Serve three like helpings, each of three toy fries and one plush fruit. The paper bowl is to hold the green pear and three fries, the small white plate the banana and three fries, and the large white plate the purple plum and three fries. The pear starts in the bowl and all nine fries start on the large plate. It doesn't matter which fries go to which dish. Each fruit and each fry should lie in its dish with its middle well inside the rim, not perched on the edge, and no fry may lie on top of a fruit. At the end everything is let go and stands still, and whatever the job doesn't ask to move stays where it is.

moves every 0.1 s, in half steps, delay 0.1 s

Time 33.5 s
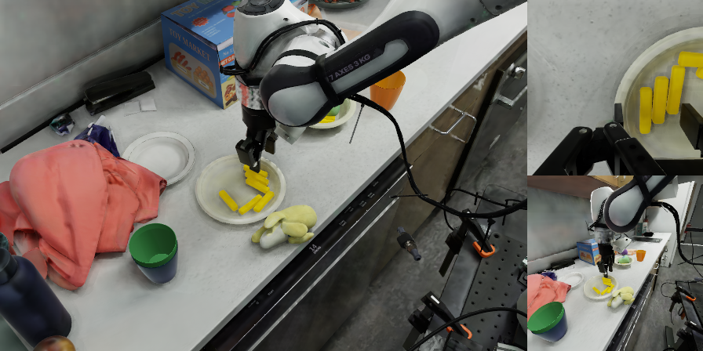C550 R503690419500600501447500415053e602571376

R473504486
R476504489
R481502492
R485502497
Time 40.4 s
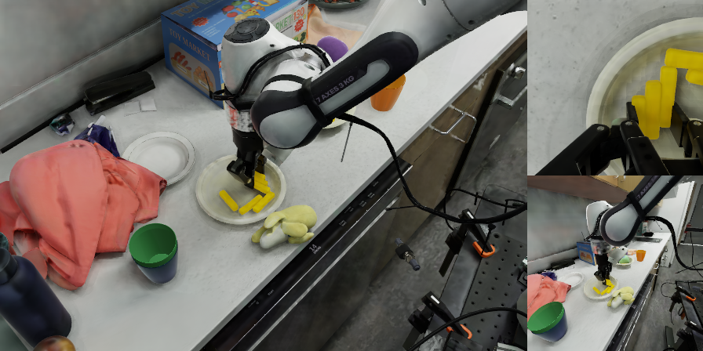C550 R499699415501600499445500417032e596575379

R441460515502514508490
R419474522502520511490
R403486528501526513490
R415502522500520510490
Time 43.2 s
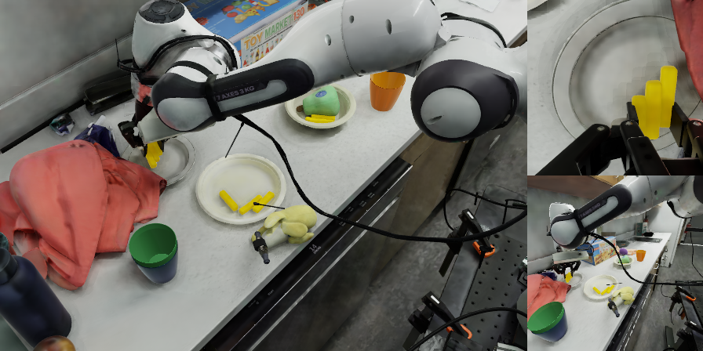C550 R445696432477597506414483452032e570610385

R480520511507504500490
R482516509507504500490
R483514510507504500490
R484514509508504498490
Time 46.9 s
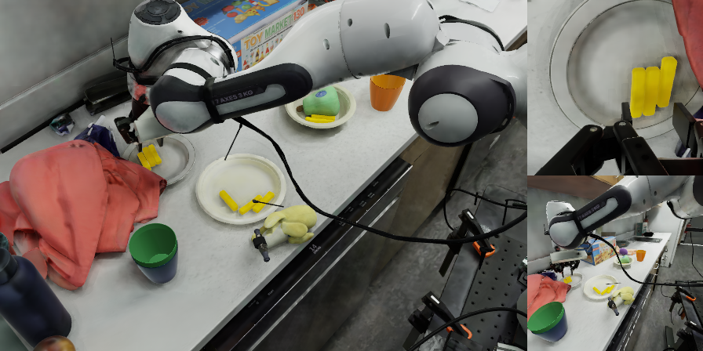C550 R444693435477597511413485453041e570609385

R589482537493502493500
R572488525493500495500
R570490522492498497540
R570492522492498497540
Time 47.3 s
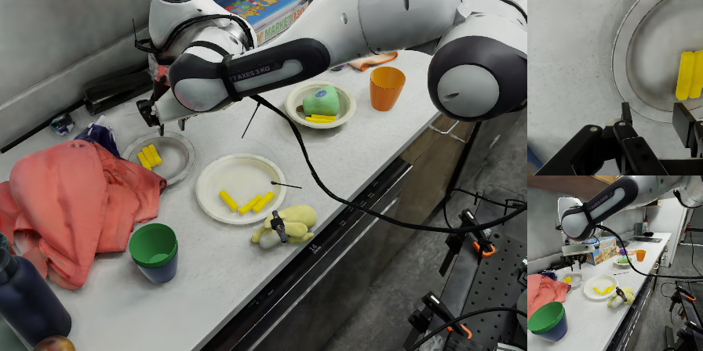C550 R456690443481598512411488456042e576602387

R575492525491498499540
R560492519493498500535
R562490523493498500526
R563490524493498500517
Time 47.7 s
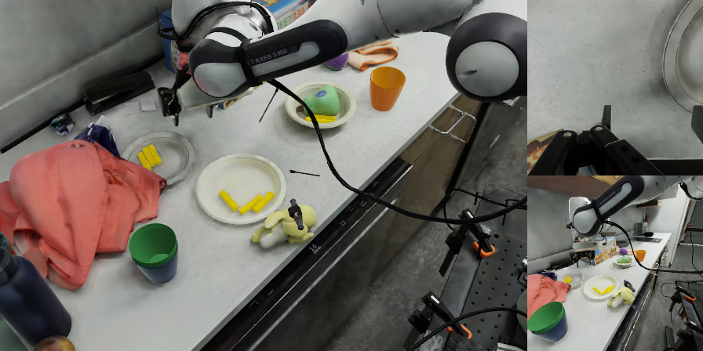C550 R467689449484598511410490458075e581596389

R569490530491498499508
R556490524492498502500
R558490528492498502500
R560490529493498500500
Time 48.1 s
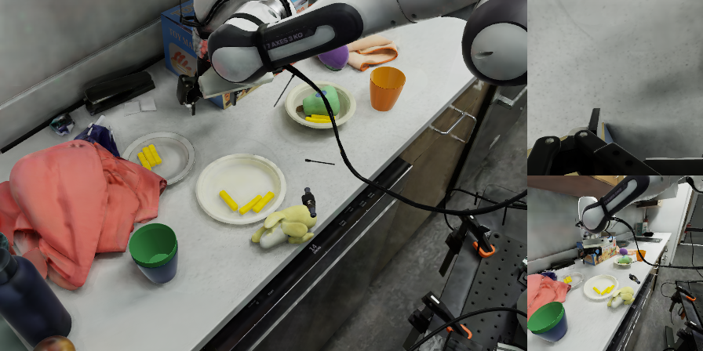C550 R477688455486599509409491459088e586591391

R567488534493498500500
R551490525493498500500
R553488529493498500500
R556488531493498500500
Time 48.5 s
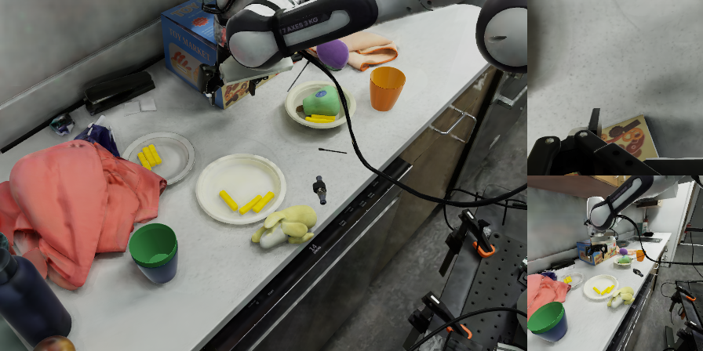C550 R488687463488599509408493461088e591588392

R566488538491500499500
R554490530491500499500
R557488534491500499500
R558488535492498497500
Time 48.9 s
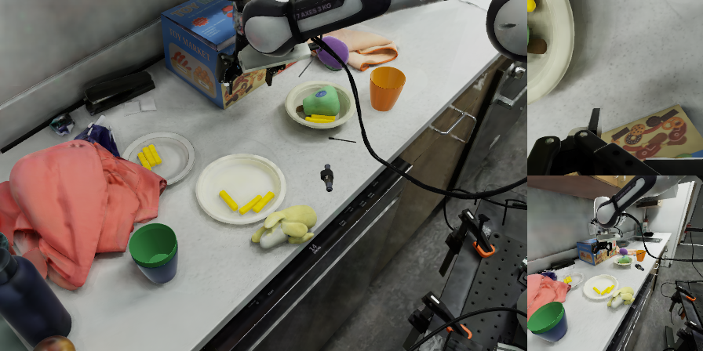C550 R496686469489599508407493463088e594586394

R565488543492498497500
R552488533492498497500
R554488537492498497500
R555488540492500497500
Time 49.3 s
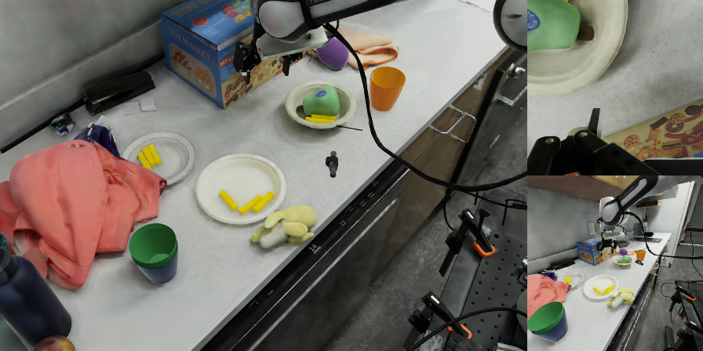C550 R507685477492599507407495464088e598585396

R560488546492500497500
R546488539491498499500
R545486543491498499500
R546486549491498499500
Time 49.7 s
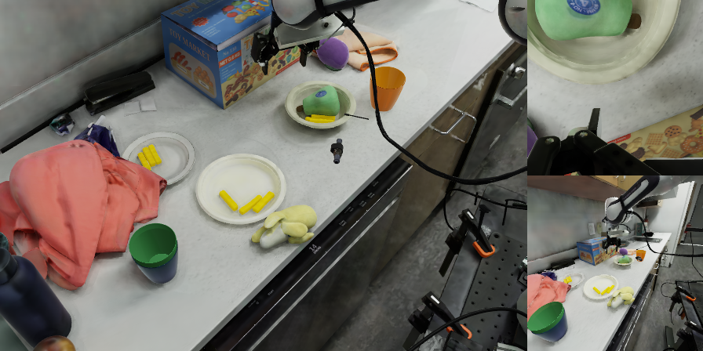C550 R516685483495600506406497466088e601584397

R551484557491500499500
R536486549493498500500
R536488554493498500500
R536492557493498500500
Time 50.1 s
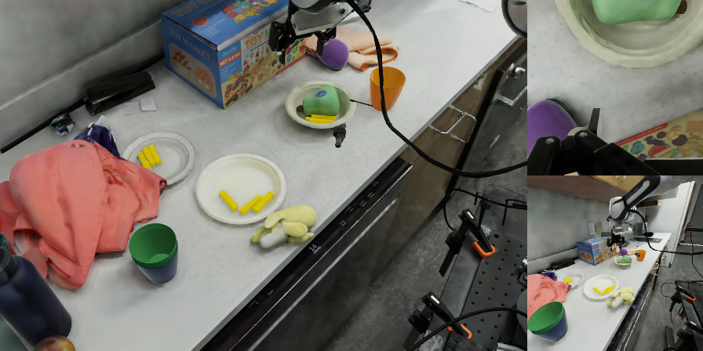C550 R526683491497600505405499468088e603584399

R542494566490500500500
R529498556492498502500
R530500562492498502500
R529502561492498502500
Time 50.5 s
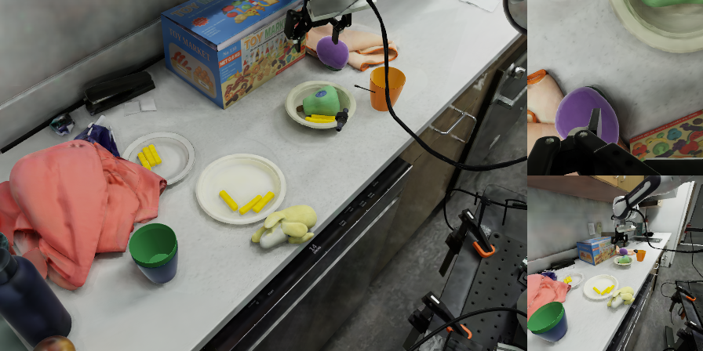C550 R535681498499600504405501469088e605585402

R527502560492498502500
R524504557492498502500
R512504547493498503500
R504508539493496503500
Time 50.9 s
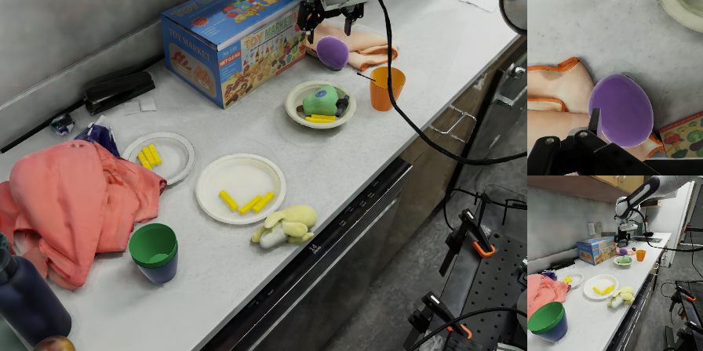C550 R544680506502600502404502471088e607588405

R499510533495496504500
R496510531494496505500
R495510528494496505500
R496510527494496505500
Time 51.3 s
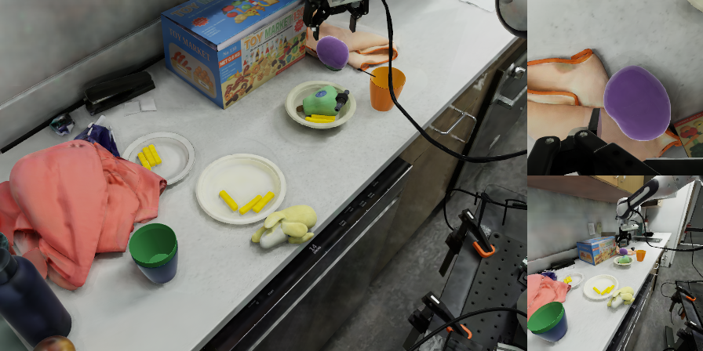C550 R546681509502600502404502471088e607590407

R495508525494494505500
R494508523495494504500
R494508523495496504500
R489508519495496504500
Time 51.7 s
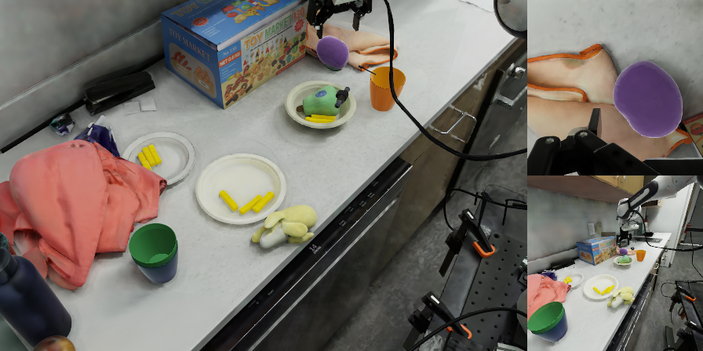C550 R549681511502600502404503471088e608591408

R486508517495496507500
R484506513495494507500
R482506512495494507500
R482504512495496507500
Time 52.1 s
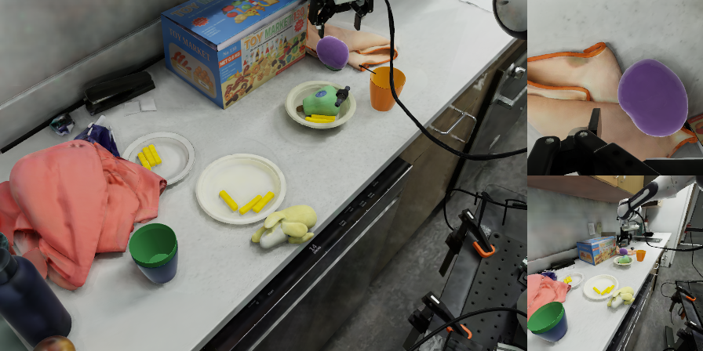C550 R549682512502600502404503471088e608592409

R480504511497496505500
R484502513497496505500
R487496515
R491490513
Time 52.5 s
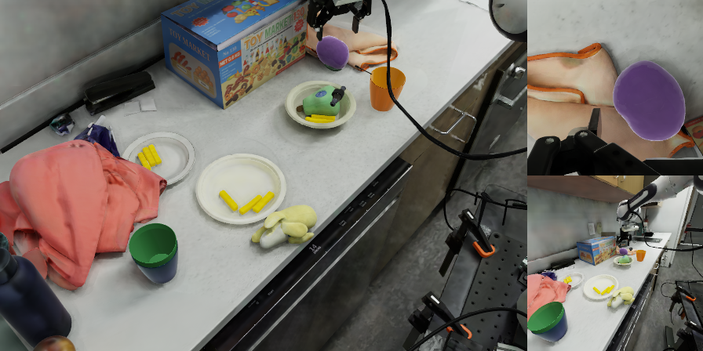C550 R548684512500600499405500469088e607594410

R493488510
R497490505
R500494500
hold
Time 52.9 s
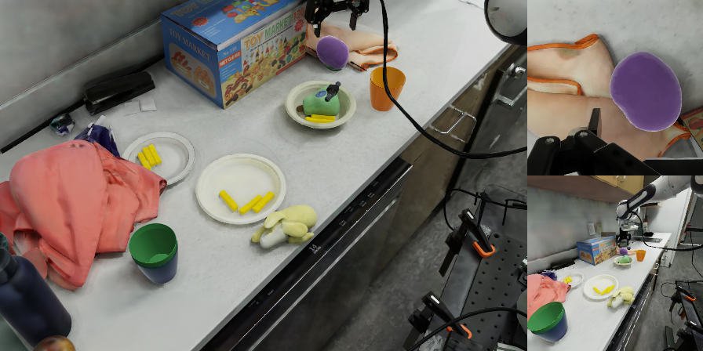C550 R547682514499600499405499469088e607595411

hold
R501502496
R501502496
R501502496
R501502496
R501502496
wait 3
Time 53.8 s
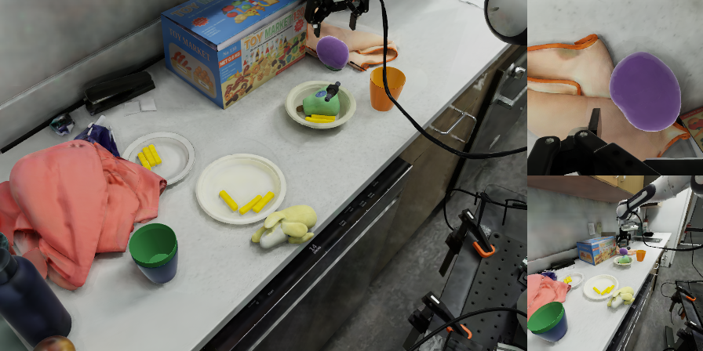C550 R547683513499600499405499469088e607595411

hold
R502496501
R502496501
R501506498501486498500
R501516498501472498500
R501524498501460498500
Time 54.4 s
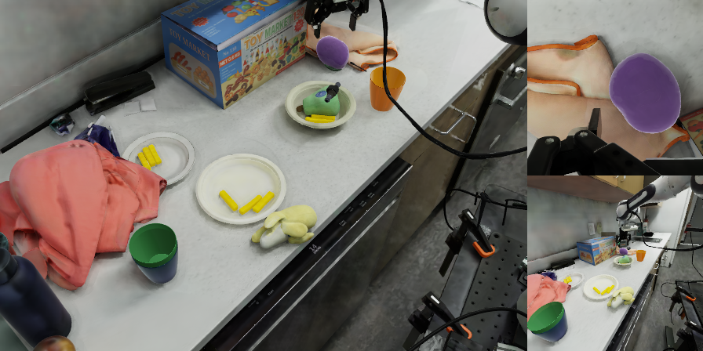C550 R547683513500600499406499466088e607595411

R500530500503454499500
R499538504504464501500
R498544506503476502500
R500544507503486502500
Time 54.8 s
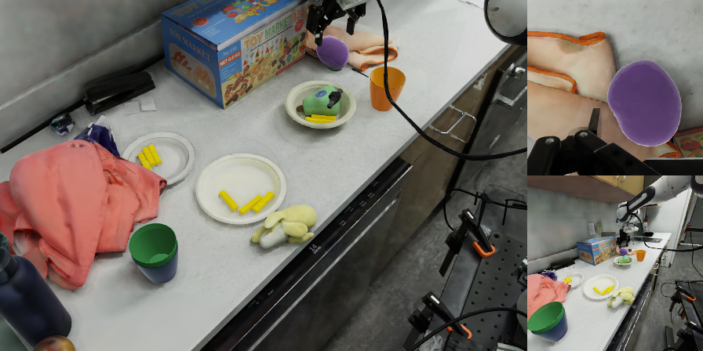C550 R547688511500600498414499449088e607596411

R500540510502490501500
R499534512503492499500
R498528513504494501500
R497526515503494502500
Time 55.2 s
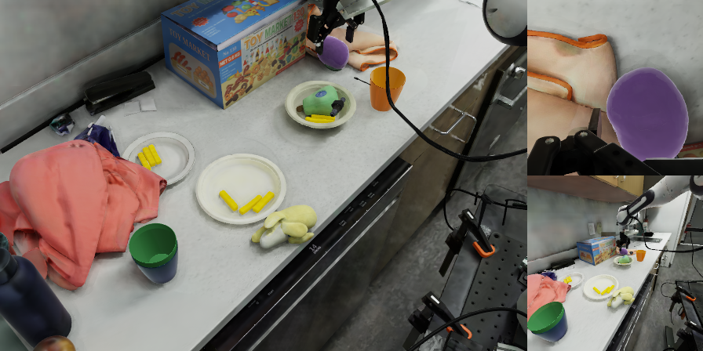C550 R547692511501600498415499447088e606596411

R498526513503494502500
R498526513503494502500
R498520513503496502500
R496514512
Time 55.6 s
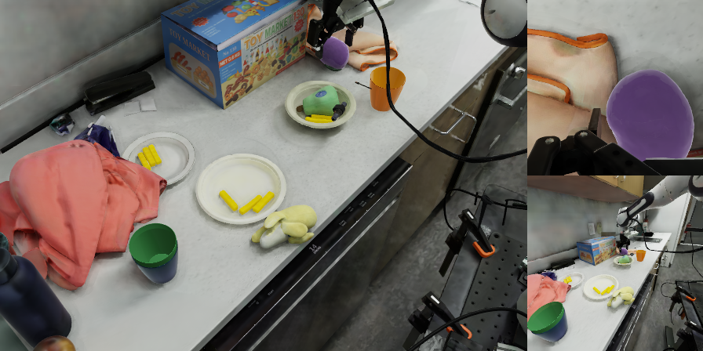C550 R547695511500600498416499446088e606597412

R496510512
R496506512
R496506512
R499506512
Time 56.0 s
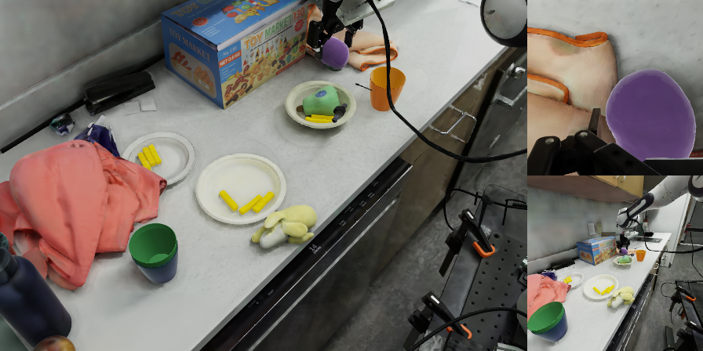C550 R547695512500600499416499446088e607598412

R500506507
R499504504
hold
hold
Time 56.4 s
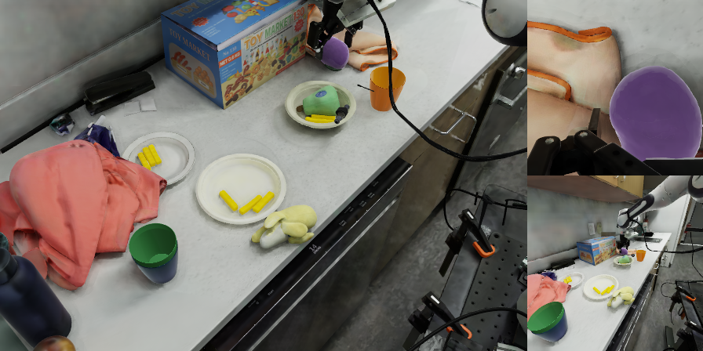C550 R547696512500600499417499445088e607598413

hold
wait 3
R501498503501500498460
R501498503501500498460
R499498502500500500460
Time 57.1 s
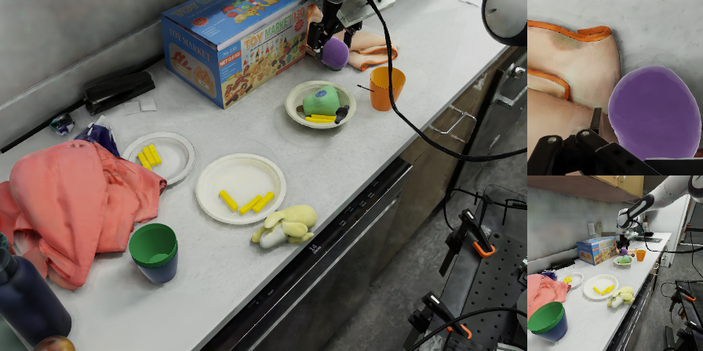C550 R547696512500600500417499445081e607598413

R500500500500500500460
R500500500500500500460
R500502500500500500460
R500502500500500500460
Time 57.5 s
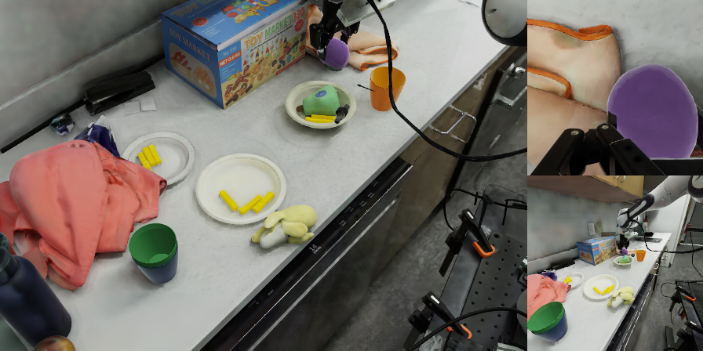C550 R547696513500600500417500445063e607598413

R500502500500500500460
R500502500
R498502499
R500502500
R500500500
R500500500
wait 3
R500482500
R500464500
R498436496
R500412490
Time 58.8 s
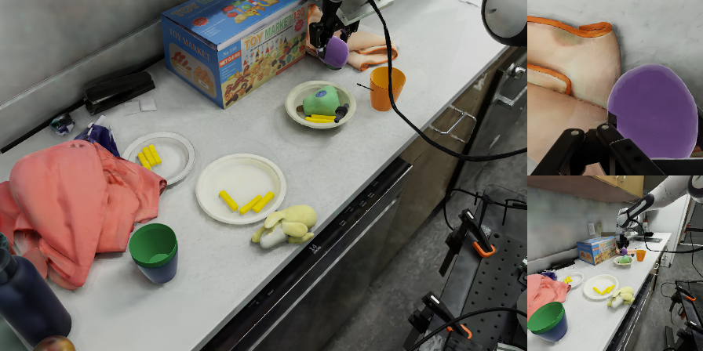C550 R546694514499600501417500445063e607597412

R496408473
R494414459
R485434441
R479450425494502498490
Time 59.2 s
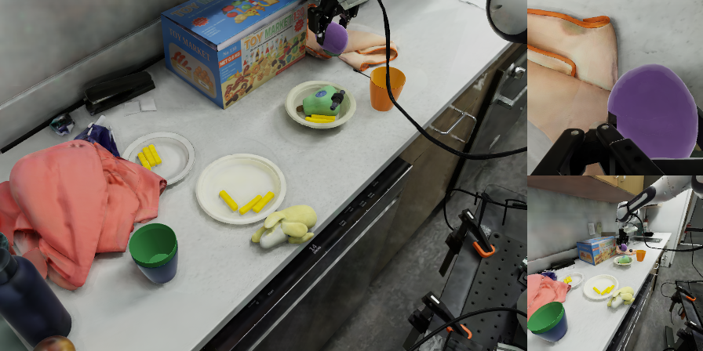C550 R545684513499600502417501444063e607595411

R471472405494502498490
R468482391494504498490
R467488385494504498490
R467492385496506499490
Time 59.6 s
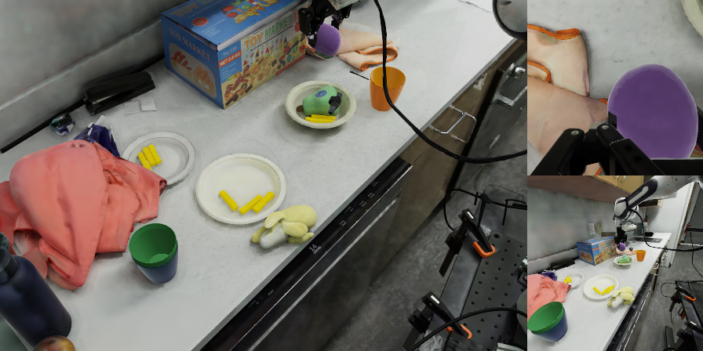C550 R537681502500600501418501443063e606589405

R468492388
R469494389
R482492413
R484492411
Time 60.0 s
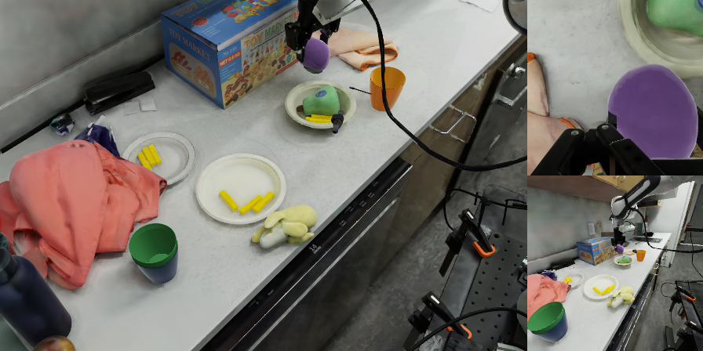C550 R531681491501600500418500443063e605585401

R480494409
R474496400
R481494414
R481492412
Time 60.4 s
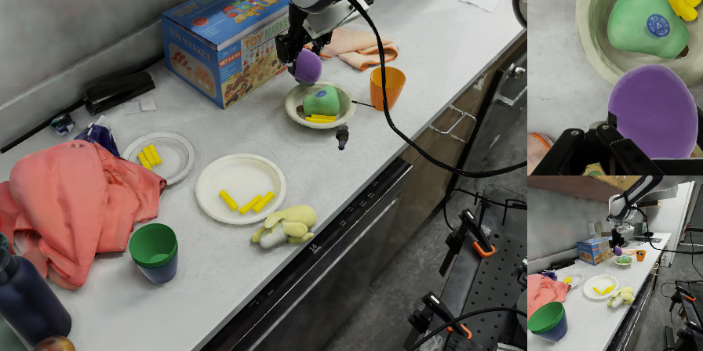C550 R525682481500600500418500443063e604582396

R480492409
R476494401
R483494418
R483494415
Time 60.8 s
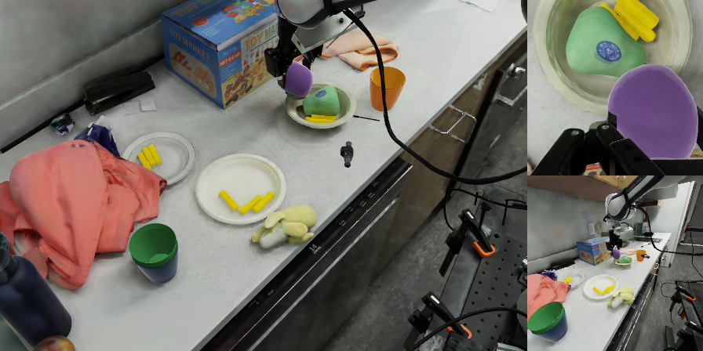C550 R520683470500600499418500443063e603579392

R482494413
R476496404
R485494419
R483494418
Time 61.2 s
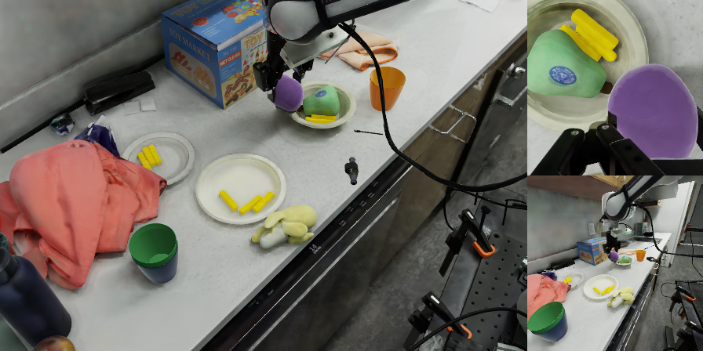C550 R514683459500600499418500443063e602577389

R483494415
R479496408
R487494423
R487494420
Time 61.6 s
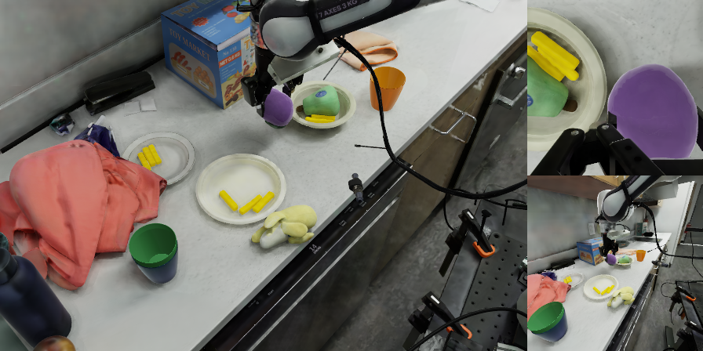C550 R507684447500600499418499443063e601576385

R485494419
R479496410
R488496426
R486496425
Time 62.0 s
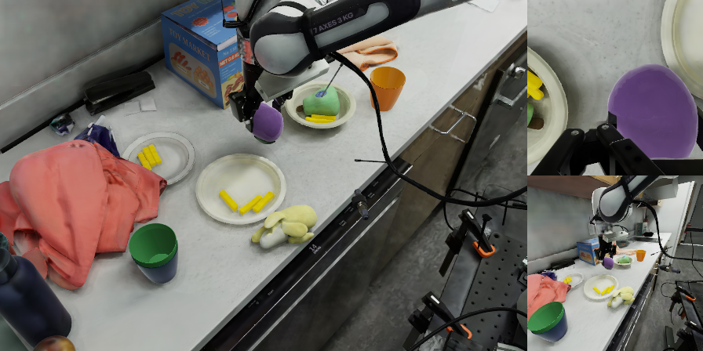C550 R502685438500600498418499443063e600575382

R486496422
R481496414
R490496430
R488500429
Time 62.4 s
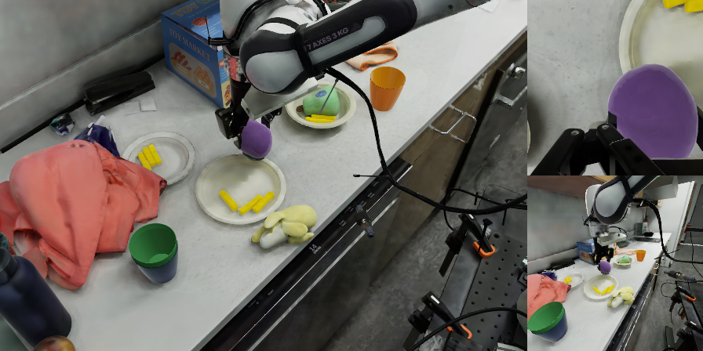C550 R497685428499600498417498444063e598575380

R487504430
R487506430
R488516436
R492522448
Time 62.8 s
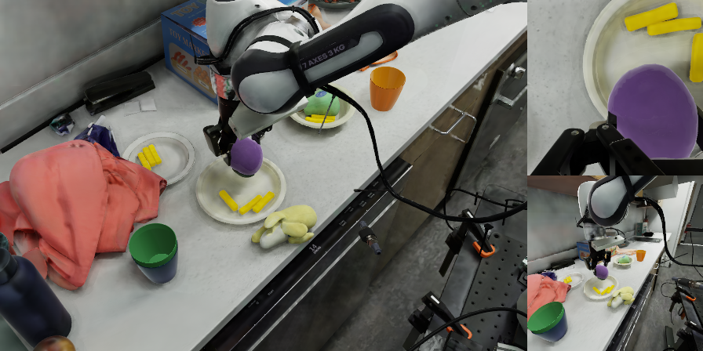C550 R492686418500600498417498444063e596575378

R498524464
R503528478
R506530487
R508528491
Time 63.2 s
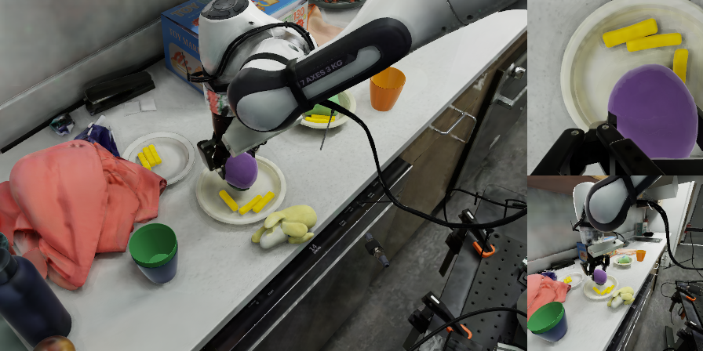C550 R490689413500600499417499444063e595575377

R508526491
R508524491
R507522490
R507522490
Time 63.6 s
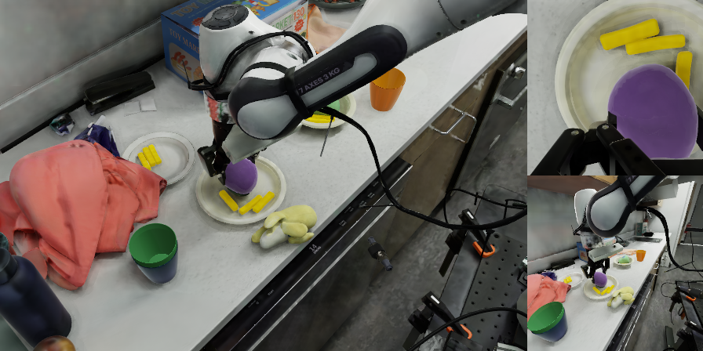C550 R490693412500600498417499444063e593577377

R508516491
R510510492
R509506494
R509502494
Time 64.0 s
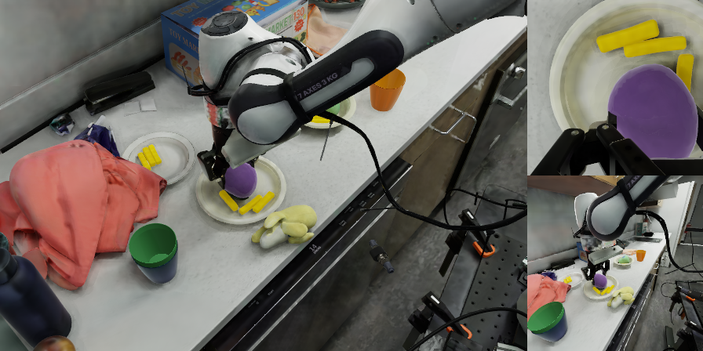C550 R490695412500600498417499444063e593577378

R511502495
R511502495
R509502494
R509500494
